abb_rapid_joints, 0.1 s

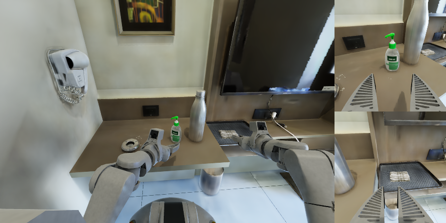R joints -92 -8 16 -133 6 -66 11, 346 -351 87, 87 -3 -49, -3 -100 0, 35. L joints 99 4 19 -140 3 61 -3, 292 26 97, 84 -32 -44, -35 -94 1, 98. Base. Camera -242 26 555, 89 1 -46, 0 -100 0
T_ROB_R: MoveAbsJ [-92.1,-8.4,16.4,-132.7,6.3,-66.1,11.0], vmax, fine, tool0;
T_ROB_R: g_MoveTo 34.8;
T_ROB_L: MoveAbsJ [99.0,3.8,19.0,-140.3,2.8,60.9,-3.2], vmax, fine, tool0;
T_ROB_L: g_MoveTo 97.8;
Set_base [0.0,0.0,0.0];

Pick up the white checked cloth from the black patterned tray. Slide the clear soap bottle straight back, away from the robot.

T_ROB_R: MoveAbsJ [-92.0,-8.5,16.4,-132.2,6.3,-66.2,11.0], vmax, fine, tool0;
T_ROB_R: g_MoveTo 35.1;
T_ROB_L: MoveAbsJ [98.8,3.8,19.0,-140.0,2.8,61.1,-3.1], vmax, fine, tool0;
Set_base [0.2,0.0,0.0];
